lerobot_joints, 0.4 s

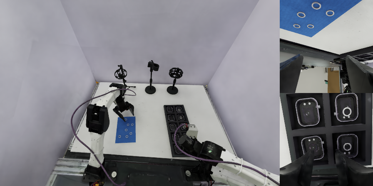R joints 52 44 31 -55 30 52, 143 -221 79, 61 -5 -79, -9 -100 0, 34. L joints -14 128 113 -89 16 -51, 334 147 106, -27 -21 -94, 63 -78 0, 70. Camera -77 43 832, 66 2 -75, 0 -100 -3
{"right_j1.pos": 52.1, "right_j2.pos": 43.9, "right_j3.pos": 30.8, "right_j4.pos": -55.3, "right_j5.pos": 30.5, "right_j6.pos": 51.9, "right_grip.pos": 38, "left_j1.pos": -14.3, "left_j2.pos": 127.5, "left_j3.pos": 113.4, "left_j4.pos": -88.8, "left_j5.pos": 16.2, "left_j6.pos": -51.2, "left_grip.pos": 79}

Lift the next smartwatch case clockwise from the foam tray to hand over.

{"right_j1.pos": 75.6, "right_j2.pos": 50.8, "right_j3.pos": 25.5, "right_j4.pos": -50.9, "right_j5.pos": 42.3, "right_j6.pos": 70.5, "right_grip.pos": 38, "left_j1.pos": -14.3, "left_j2.pos": 127.5, "left_j3.pos": 113.4, "left_j4.pos": -88.8, "left_j5.pos": 16.2, "left_j6.pos": -51.2, "left_grip.pos": 80}
